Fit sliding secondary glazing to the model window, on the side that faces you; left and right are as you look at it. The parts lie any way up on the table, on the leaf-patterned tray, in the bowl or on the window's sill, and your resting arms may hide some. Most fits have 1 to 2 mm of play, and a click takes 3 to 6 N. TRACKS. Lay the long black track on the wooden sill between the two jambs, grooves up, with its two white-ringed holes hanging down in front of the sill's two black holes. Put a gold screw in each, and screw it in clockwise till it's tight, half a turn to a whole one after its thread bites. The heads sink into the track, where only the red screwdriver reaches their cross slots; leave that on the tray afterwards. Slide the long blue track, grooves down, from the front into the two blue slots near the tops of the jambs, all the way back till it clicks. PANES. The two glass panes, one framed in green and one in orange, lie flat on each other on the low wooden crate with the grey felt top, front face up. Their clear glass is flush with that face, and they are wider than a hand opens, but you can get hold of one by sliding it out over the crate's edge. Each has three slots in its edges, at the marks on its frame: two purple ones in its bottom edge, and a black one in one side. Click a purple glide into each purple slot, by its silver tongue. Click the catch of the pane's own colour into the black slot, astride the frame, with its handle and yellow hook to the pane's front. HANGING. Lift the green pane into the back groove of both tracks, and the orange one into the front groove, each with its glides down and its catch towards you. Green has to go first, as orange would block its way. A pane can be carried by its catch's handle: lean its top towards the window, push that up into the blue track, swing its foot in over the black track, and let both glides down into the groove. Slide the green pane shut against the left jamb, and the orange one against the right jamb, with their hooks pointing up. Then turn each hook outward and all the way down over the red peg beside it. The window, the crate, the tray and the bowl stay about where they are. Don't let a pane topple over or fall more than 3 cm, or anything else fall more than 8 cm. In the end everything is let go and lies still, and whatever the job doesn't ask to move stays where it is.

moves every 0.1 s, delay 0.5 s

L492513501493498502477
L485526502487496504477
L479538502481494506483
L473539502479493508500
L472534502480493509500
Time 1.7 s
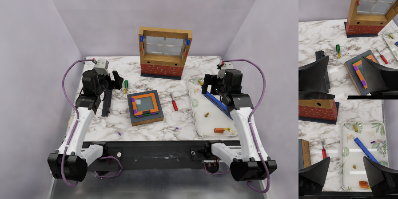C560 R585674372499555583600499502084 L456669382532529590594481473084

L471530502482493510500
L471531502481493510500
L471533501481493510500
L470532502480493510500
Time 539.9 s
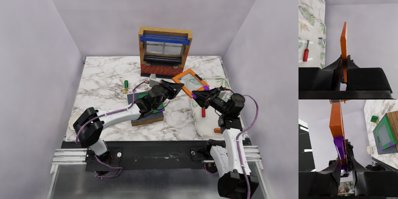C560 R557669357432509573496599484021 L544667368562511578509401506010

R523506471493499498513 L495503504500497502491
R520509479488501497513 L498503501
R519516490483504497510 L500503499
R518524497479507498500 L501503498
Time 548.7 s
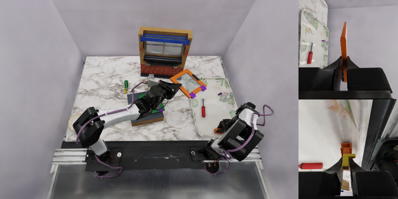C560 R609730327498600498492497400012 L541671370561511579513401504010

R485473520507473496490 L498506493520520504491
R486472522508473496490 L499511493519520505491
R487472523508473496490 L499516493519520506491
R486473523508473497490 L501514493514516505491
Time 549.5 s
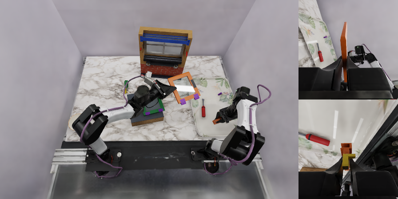C560 R602715337504600506533504406012 L536676370580497560515405474010

R485474525508472498490 L501509502
R484474525508471498490 L501509503
R483474524508471498490 L500506504
R483474525508471498490 L499503503
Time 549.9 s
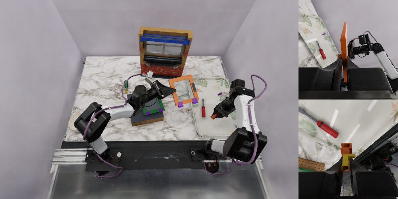C560 R598708343505599513557508418012 L536677368586493551514408464010

R483474525508471498490 L499500502
R483474525509471498490
R482474524509470498490
R482473524509470498490
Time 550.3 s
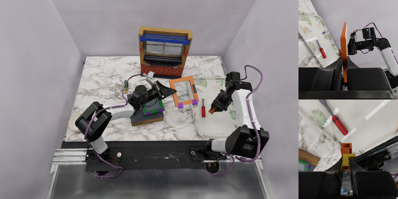C560 R594702350503598519577509436012 L537678367587494549514408463010

R482473524509470498490
R482473525509470498490
R481473524509470498490
R480473524509470498490
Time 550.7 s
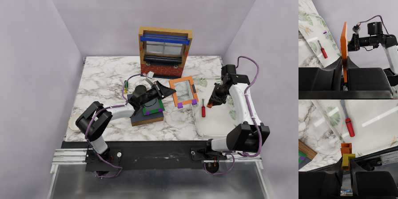C560 R590697357501597524591510460012 L536679368587494549515408463010

R481473524509470498490
R485479517507477499490
R485481514507480500490
R484483510506483500490
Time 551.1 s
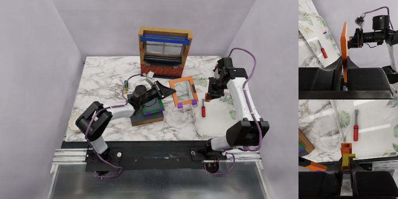C560 R585691364496596529599508486012 L536679368587494549515408463010

R482482511506483500490
R484483511506486501490
R485487507505491502490
R486489503504494502490
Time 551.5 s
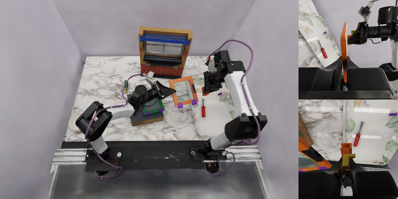C560 R581686370491594532599506511012 L536679368587494549515408463010

R485490502504496502490
R484489502505496502490
R485489503505498503490
R487489503505499502490
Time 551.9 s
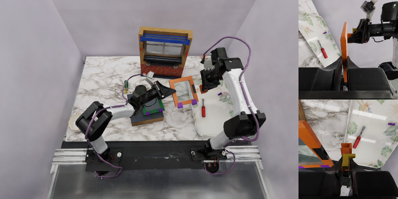C560 R578683372489594533597504524012 L536679368587494549515408463010

R490489503505500503490
R492489504505500502490
R494489504505500503490
R495489504505500502490
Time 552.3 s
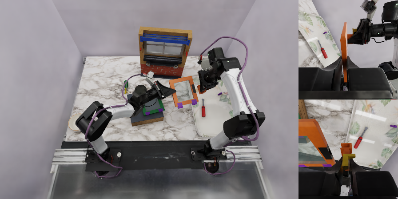C560 R575683371487594531596504528012 L536679368587494549515408463010

R495489504505500503490
R495489504505500502490
R495489504505500502490
R496490504505500502490
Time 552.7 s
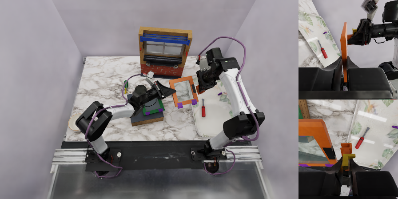C560 R573683371487594531596504529012 L536679368587494549515408463010

R498493503504500501490
R499495502503500501490
R499495502
R499496502
R499497501
hold
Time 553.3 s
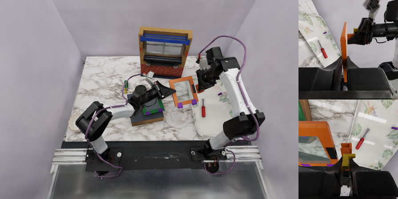C560 R573682371486593533596504529012 L536679368587494549515408463010

hold
hold
hold
R499501500
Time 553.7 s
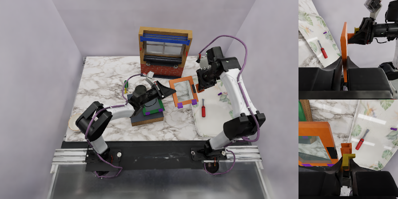C560 R573681371486593535596504529012 L536679368587494549515408463010

R498501499
R497501499
R496501498
R496501498
R497501498
R498502498
R498502498
